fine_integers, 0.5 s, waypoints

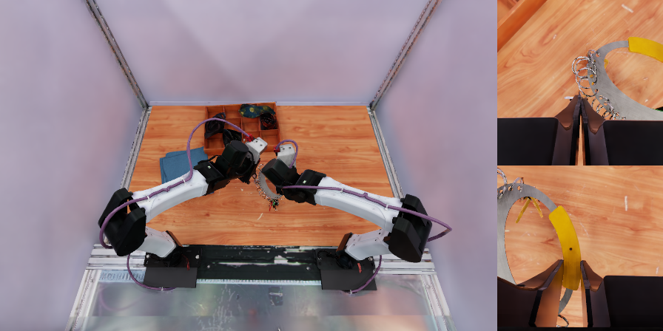R 239 -88 142, 70 5 -71, 16 -98 8, 18. L 278 17 155, 56 -56 -60, -69 -72 3, 2. Camera -167 19 944, 51 2 -86, 1 -100 -1
23866,-8794,14196,28783,2754,11909,1792,27827,1720,15505,23556,-9313,11559,238

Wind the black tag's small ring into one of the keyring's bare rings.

23933,-8890,14207,28748,2710,11916,0,28039,1620,15394,23563,-9313,11572,0
